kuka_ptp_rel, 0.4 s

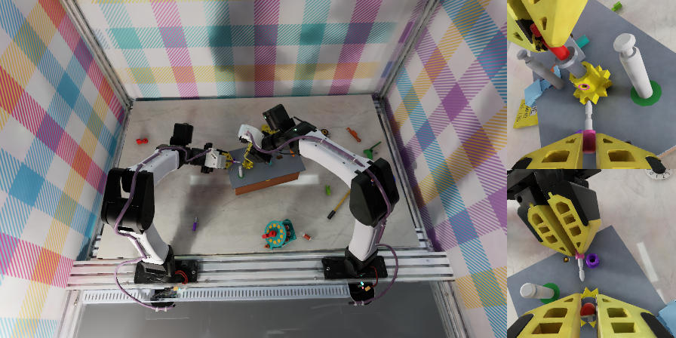R joints 36 105 87 -35 -28 -32, 343 32 175, 16 68 -71, 97 -23 0, 9. L joints -10 99 59 -19 59 87, 344 100 129, 11 -89 -45, -87 13 -47, 8. Camera -162 21 959, 49 -1 -87, -2 -100 -1

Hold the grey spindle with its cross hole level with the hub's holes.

R: PTP_REL {A1 -0.06, A2 0.09, A3 0.00, A4 0.05, A5 -0.15, A6 0.00}
R: GRIP(0.0)
L: PTP_REL {A1 -0.60, A2 0.49, A3 0.16, A4 0.63, A5 -0.04, A6 -0.31}
L: GRIP(0.0)
